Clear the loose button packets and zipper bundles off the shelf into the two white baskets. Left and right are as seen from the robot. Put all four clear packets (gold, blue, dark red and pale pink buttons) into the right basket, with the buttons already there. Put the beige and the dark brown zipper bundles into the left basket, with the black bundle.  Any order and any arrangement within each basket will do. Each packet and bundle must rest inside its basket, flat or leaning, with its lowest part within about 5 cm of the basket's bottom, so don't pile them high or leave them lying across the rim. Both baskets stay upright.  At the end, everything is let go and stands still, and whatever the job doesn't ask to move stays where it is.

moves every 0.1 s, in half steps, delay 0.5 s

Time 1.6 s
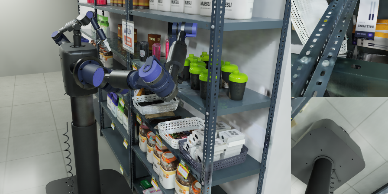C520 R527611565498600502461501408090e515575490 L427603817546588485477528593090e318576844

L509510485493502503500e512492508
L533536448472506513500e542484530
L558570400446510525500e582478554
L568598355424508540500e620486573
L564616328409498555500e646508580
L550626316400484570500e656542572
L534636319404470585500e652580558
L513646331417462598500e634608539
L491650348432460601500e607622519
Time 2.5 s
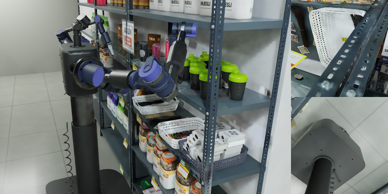C520 R527611565498600502461501408090e515575490 L437616797529583452474555580090e332576851

L471640372450464591500e574620502
L455620400466474576500e542602492
L466574438482486548500e522564492
L486528476494494518500e507526497
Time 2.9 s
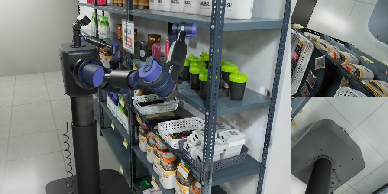C520 R527611565498600502461501408090e515575490 L446645760507542410425562523090e359587863

L497506497
hold
hold
hold
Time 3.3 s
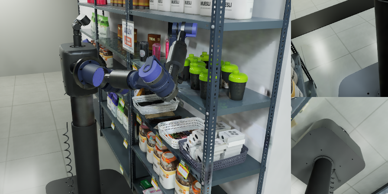C520 R527611565498600502461501408090e515575490 L438668738509521403402517495090e372606864

L503502497e503504500
L515506496500498500500e506510498
L531512493503494500500e509518498
L547520491504490499500e512526496
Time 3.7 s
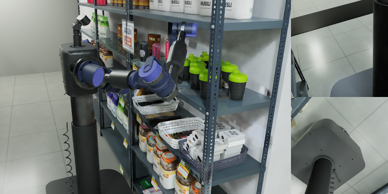C520 R527611565498600502461501408090e515575490 L439669738510521403401516494090e373609863

L561524490506486498500e518532493
L575528488506482498500e521538491
L588530485506478498500e526546487
L601532485506476501500e532554482
L610530486506474501500e536558478
L618530487507470499500e540560476
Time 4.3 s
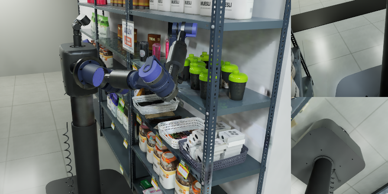C520 R527611565498600502461501408090e515575490 L448673736517523404402516487090e376614862

L625528487506468501500e545564469
L629524488504466502500e548566464
L631522490503464503500e551566459
L630520493501462504500e555566453
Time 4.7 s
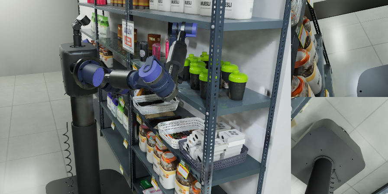C520 R527611565498600502461501408090e515575490 L469680734533528410406517471090e382624859

L629516494501460507500e557564446
L624512498502460506500e560560444
L617510498499458508500e560558437
L607510499498458510500e560556431
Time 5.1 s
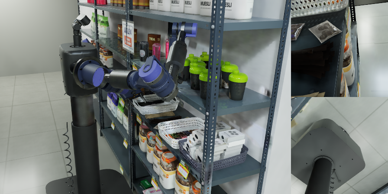C520 R527611565498600502461501408090e515575490 L496686732555532423416517448090e392637852

L597508499497460512500e559552427
L585506501496458514500e558546422
L572506496494458515500e559542420
L557508495495460517500e556536416
